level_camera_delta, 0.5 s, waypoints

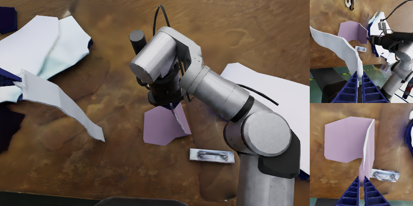R 59 617 258, 16 99 2, 97 -16 20, 9. L -287 336 201, 65 73 23, 69 -69 24, 9. Camera 840, 0 91 41, 100 0 0

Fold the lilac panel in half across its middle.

R438541485504505495491 L500500500500500500491
